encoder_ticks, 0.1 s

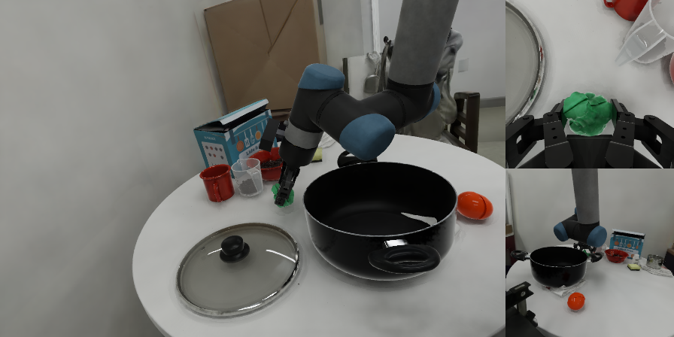R joints -198 -42 116 -190 -78 -45, 643 -8 54, 46 8 -88, 46 -87 16, 48. Camera 206 454 405, 69 -61 -40, -71 -67 -21
-200,1573,3370,-110,1166,1539,48

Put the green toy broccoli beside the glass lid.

-200,1582,3368,-118,1165,1539,8
